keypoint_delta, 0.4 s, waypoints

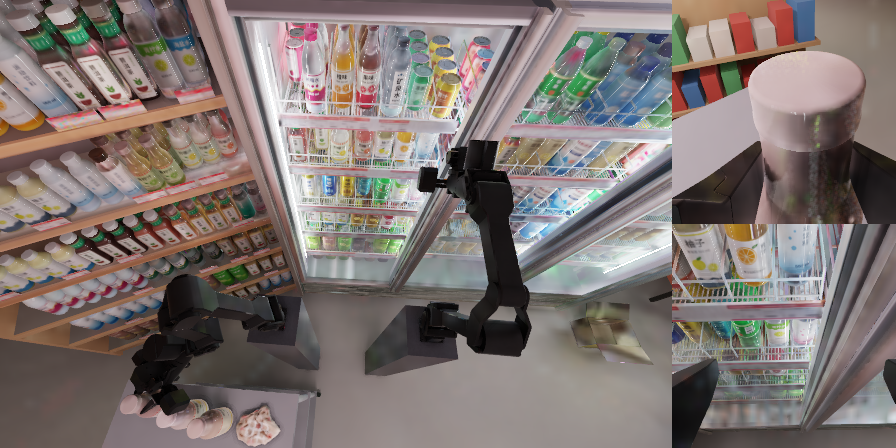R 304 594 495, 5 66 75, 100 2 -8, 85. L -483 832 -33, -62 31 -72, -74 8 67, 36. Camera 1012, 0 86 51, 100 0 0

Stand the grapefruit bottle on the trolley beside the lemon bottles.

R500500500500499500500499500 L501512501528499474474504523
